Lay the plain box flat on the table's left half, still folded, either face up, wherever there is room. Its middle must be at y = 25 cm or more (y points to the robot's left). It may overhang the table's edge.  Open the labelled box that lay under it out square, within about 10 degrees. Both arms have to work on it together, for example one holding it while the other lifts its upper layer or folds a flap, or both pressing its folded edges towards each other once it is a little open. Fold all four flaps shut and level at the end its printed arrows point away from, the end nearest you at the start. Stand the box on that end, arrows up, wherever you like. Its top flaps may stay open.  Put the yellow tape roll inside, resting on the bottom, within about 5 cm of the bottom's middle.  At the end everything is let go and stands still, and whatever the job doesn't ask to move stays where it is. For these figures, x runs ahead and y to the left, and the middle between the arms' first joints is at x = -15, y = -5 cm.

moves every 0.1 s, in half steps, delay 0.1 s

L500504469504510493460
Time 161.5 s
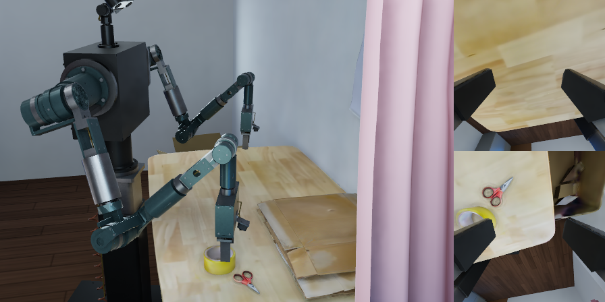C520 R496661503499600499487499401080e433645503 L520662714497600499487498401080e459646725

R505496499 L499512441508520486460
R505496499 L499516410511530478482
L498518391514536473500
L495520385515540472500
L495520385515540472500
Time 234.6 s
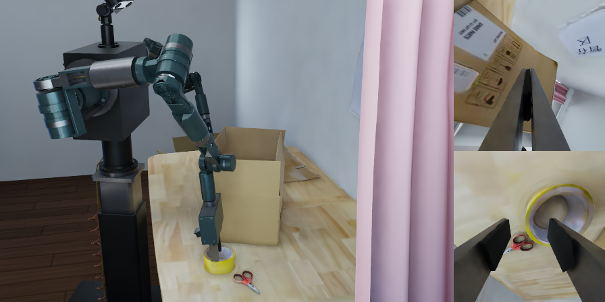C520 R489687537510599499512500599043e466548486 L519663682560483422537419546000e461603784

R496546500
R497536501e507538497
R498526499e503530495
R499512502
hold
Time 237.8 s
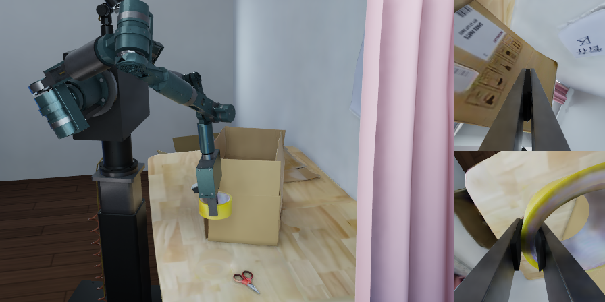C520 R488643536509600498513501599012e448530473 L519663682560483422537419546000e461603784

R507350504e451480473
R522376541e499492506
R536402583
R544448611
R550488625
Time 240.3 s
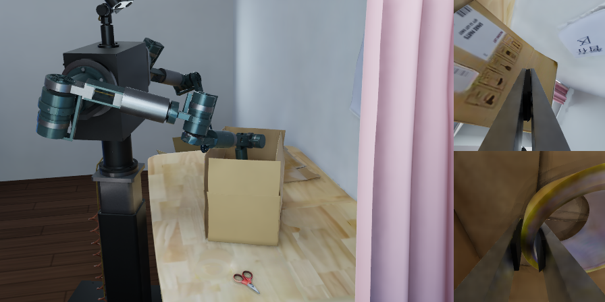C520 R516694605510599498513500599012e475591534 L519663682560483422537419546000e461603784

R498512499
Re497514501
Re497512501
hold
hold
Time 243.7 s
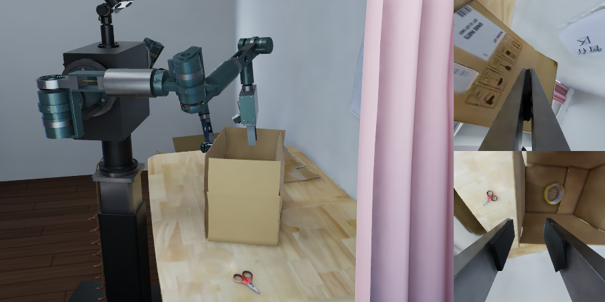C520 R517614583511599499514500599034e476562509 L519663682560483422537419546000e461603784

hold
hold
hold
hold
hold
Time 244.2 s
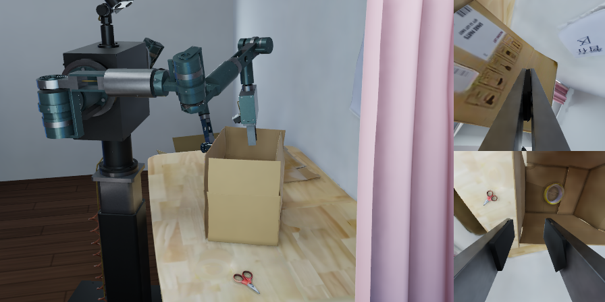C520 R517614583510599499514500599034e476562509 L519663682560483422537419546000e461603784

hold
hold
hold
hold
hold
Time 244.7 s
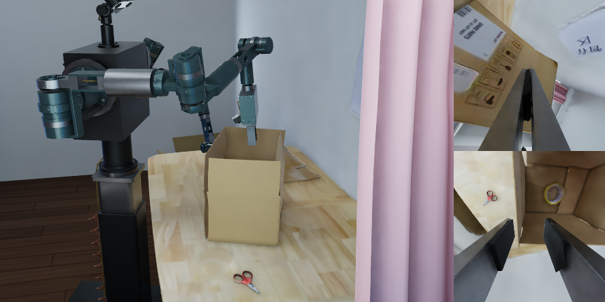C520 R517614583510599499514500599034e476562509 L519663682560483422537419546000e461603784

done
